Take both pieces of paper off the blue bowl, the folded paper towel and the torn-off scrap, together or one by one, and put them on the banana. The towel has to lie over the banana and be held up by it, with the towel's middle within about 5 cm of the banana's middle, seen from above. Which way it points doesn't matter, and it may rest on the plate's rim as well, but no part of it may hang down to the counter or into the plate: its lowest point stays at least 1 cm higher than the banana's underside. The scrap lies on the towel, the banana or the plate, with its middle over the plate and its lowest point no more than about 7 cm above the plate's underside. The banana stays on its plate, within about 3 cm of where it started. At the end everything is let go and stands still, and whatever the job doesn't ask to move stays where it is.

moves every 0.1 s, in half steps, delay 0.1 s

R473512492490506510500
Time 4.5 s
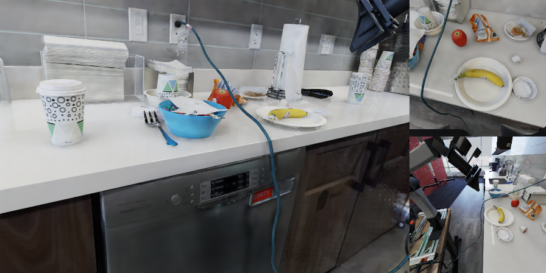C520 R598499429447567551570501571073

R447522484480510520500
R449528481478510518500
R441550475468512518495
R431564472461514521495
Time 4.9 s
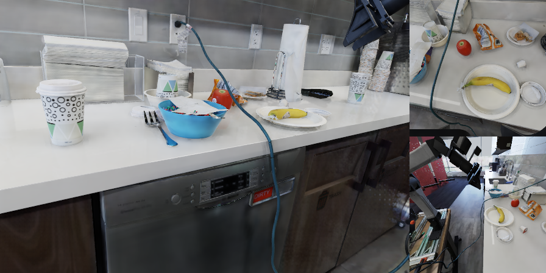C520 R592497428442562552572510568072

R441560475465512516500
R436566471461512515500
R428570472460514519500
R440566473463512515500
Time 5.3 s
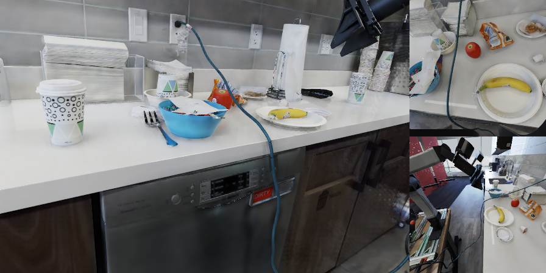C520 R583500426436559549573528562066

R438572469459512514495
R431570469458514518495
R441564472463510515500
R441574469459512514500
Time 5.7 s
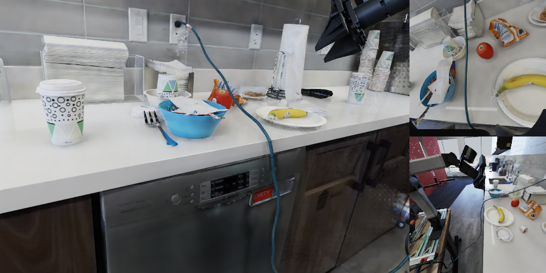C520 R572504423431556546572545553058

R432574470458514518500
R444570471463510512500
R442580467459510511495
R433578468459514517495
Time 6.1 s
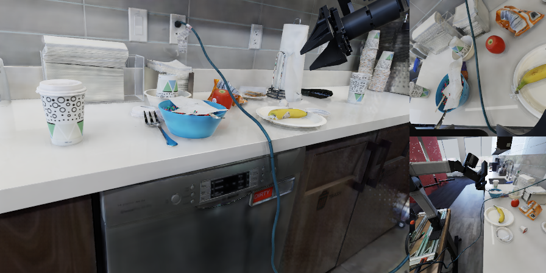C520 R563508420426552543567561542059

R445572470463510512500
R446582468460512509500
R438580472459514514500
R448574475464512510500
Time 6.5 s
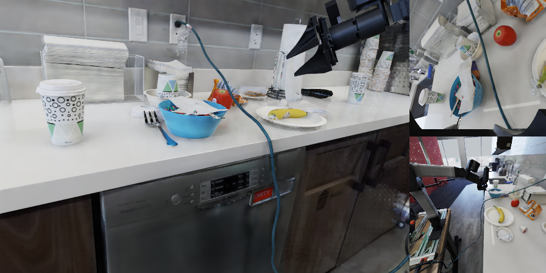C520 R552511417421546540559575531053

R448584472461512508495
R438584475459516514495
R450578479465514509500
R454588477464514505500
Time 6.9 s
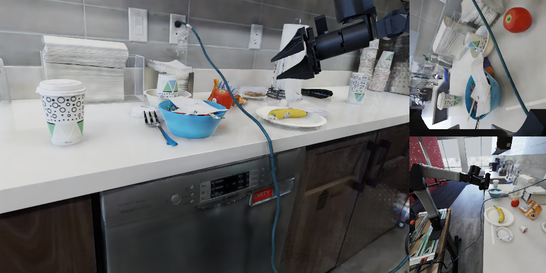C520 R542514413416539537548586518045

R455582483465516506500
R452578483467516507500
R471578485473512499500
R477578490477512497495
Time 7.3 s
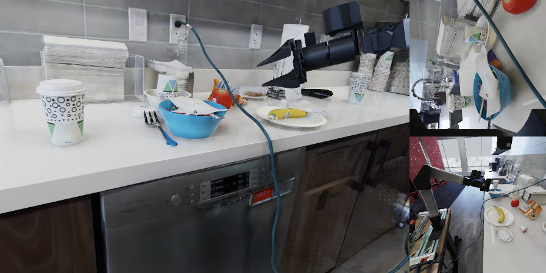C520 R534518410414536536540592504046

R479570494478510498495
R479570491481510498500
R483574489481508495500
R485574491482508494500
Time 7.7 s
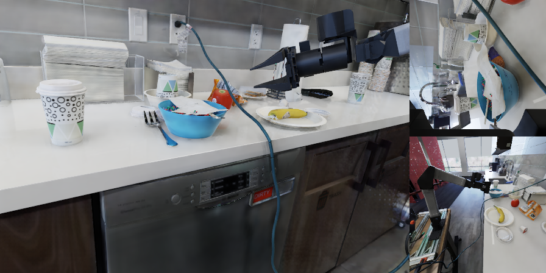C520 R529520410413533537534594497040

R486572492485508493500
R488572493485506493500
R489572491485506493500
R491572493486506492500
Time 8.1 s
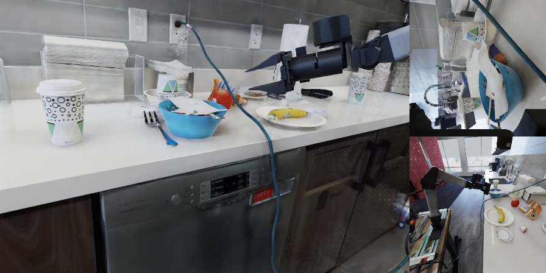C520 R527521409412531537530595492040

R496570492489504489500
R499568494491504488500
R502564497493504487500
R502564497493504487500
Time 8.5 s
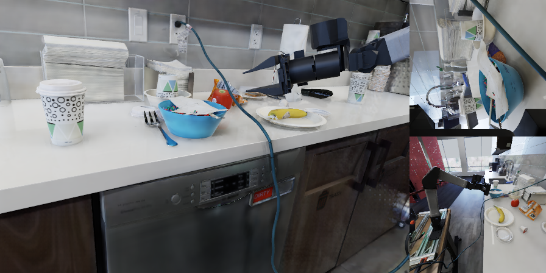C520 R525522408412530538528595489040

R502564494493502487500
R502564494493502487500
R502558494494502488500
R502536497496502492500
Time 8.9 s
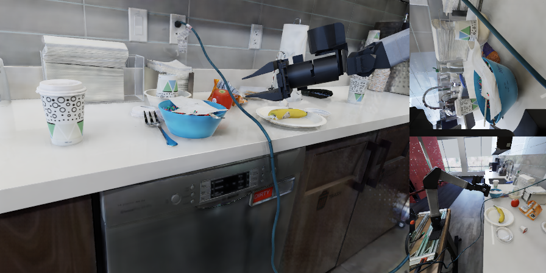C520 R525526408414534538531594487040

R503512500
hold
hold
hold
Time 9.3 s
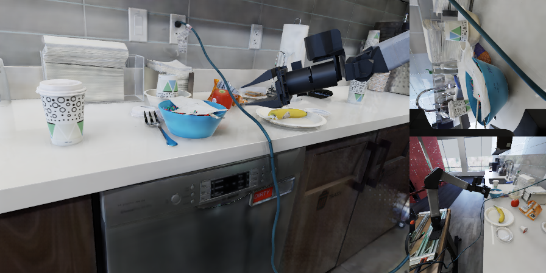C520 R526530408415537538534593485040

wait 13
R490506503
R481514505
R474522508
R465530509
R468522508
R467510507
R465496509502498507500
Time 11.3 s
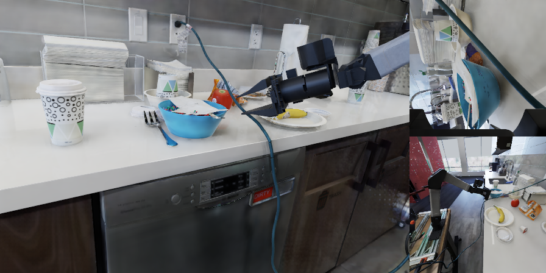C520 R524536408416540537536592484040

R464496507502498507500
R471498505
R472502506
R471500505
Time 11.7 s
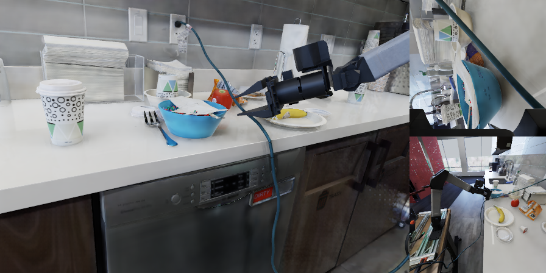C520 R522537409416539538536592485040

R468500505
R468502505
R471500505
R475496503
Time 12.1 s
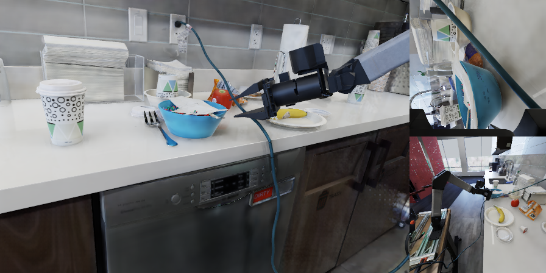C520 R520539410416539538536592485040

R479494501
R479490501504498505500
R480492502
R480492502
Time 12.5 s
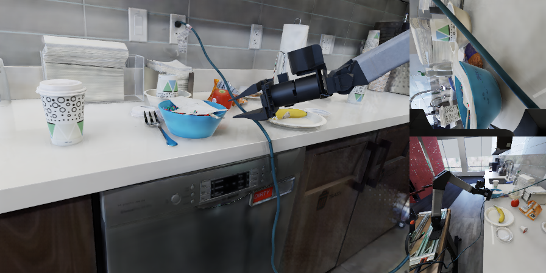C520 R519539410416538538535592485040

R486496499
R491498498
R495500496
hold
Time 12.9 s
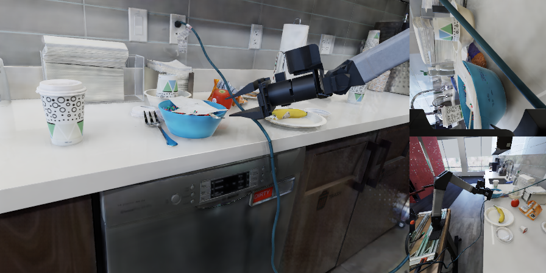C520 R517538410415537538534593485040

hold
hold
R500500500500500500460
R500500500500500500460
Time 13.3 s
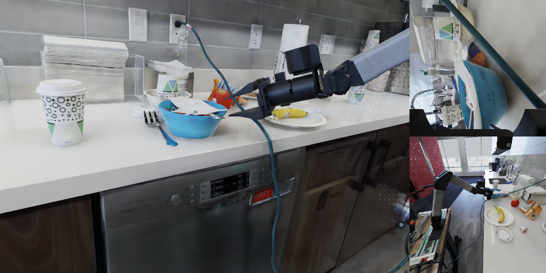C520 R517538410415537538534593486033

R500500500500500500474
R500500500500500500493
R500500500500500500493
R500500500500500500493
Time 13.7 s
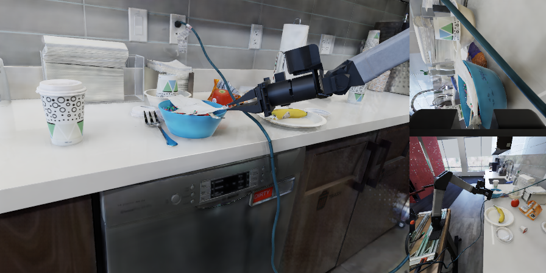C520 R517538410415537538534593486007

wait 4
R501488493502496507493
R501474486505490514493
R510474475505486516493
R521486463505482514493
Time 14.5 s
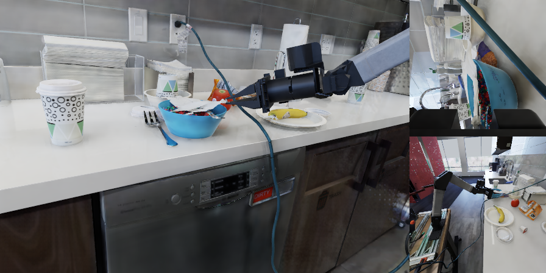C520 R515533410412529537526596489007

R539504449502484504493
R552504436500486500493
R543488448502490501493
R540474452501492506493
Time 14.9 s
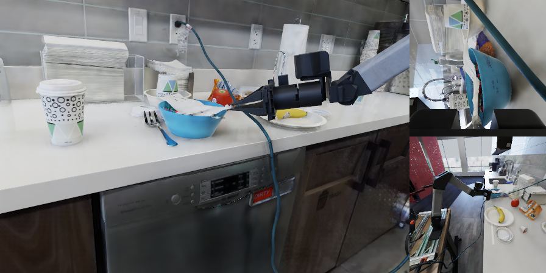C520 R519537404409527532525596492007

R540474458501494506493
R545484459
R535488469
R531486476
